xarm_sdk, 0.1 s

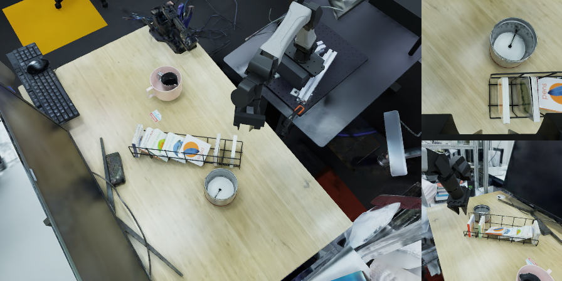R 455 109 169, 41 28 -87, 63 -77 5, 35. Camera 942 470 1245, -30 -33 -89, -74 67 0
arm.set_servo_cartesian([455.4, 109.2, 168.9, 176.9, -29.4, 41.0])
arm.set_gripper_position(399)

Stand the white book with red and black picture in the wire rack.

arm.set_servo_cartesian([452.5, 108.2, 188.3, 175.4, -31.7, 41.7])
arm.set_gripper_position(397)
